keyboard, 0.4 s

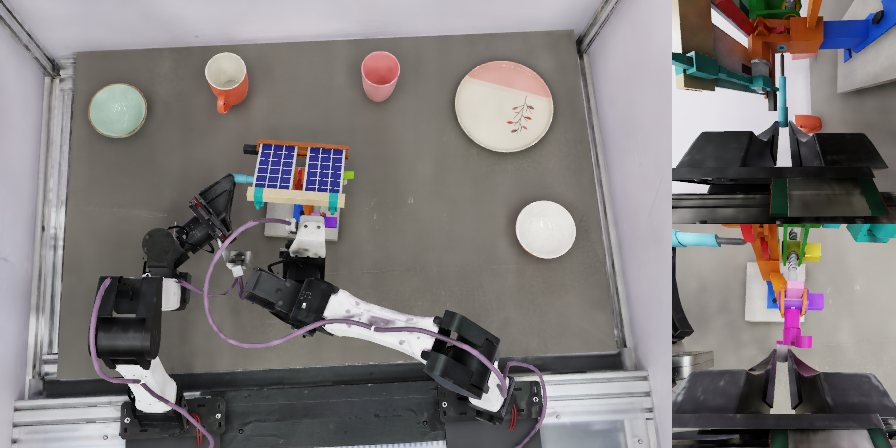R -59 1322 285, 4 64 77, 100 1 -6, 15. L -203 1299 427, 77 0 64, -1 100 1, 15. Camera 1441, 0 97 26, 100 0 0

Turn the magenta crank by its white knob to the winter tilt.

R> a12 r12 w1 x2 L> x15
